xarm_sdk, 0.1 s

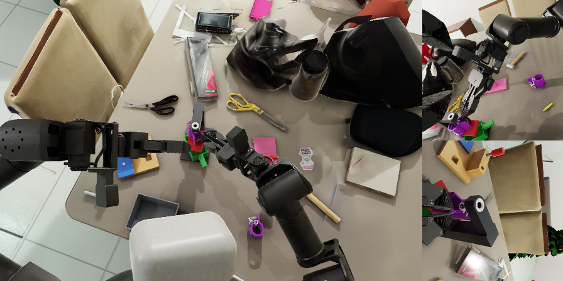R 527 -6 135, 60 67 -44, 75 -67 1, 4. L 379 40 361, 28 -71 -64, 23 70 -68, 64. Camera 32 -48 1164, 42 2 -91, 7 -100 1
right.set_servo_cartesian([526.8, -5.5, 134.9, 178.8, -63.9, 49.3])
right.set_gripper_position(34)
left.set_servo_cartesian([378.8, 40.0, 361.3, -133.5, 21.3, -177.6])
left.set_gripper_position(592)

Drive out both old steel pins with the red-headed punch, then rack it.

right.set_servo_cartesian([526.9, -5.3, 134.9, 178.8, -63.8, 49.2])
right.set_gripper_position(0)
left.set_servo_cartesian([450.7, 80.3, 350.9, -126.7, 1.2, -157.6])
left.set_gripper_position(599)
